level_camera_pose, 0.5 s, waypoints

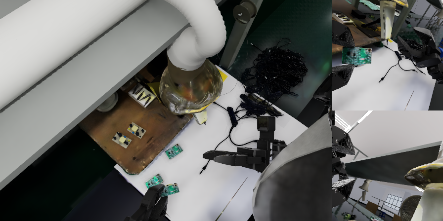R 121 639 137, -92 -39 -8, -40 85 34, 48. L -9 691 52, 44 49 75, 23 75 -62, 33. Camera 855, 0 92 40, 100 0 0
R530660284408461492460585534048 L498673263544549575523575438033

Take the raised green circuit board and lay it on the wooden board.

R532659283410456492456585529049 L502662269560533573485594470000
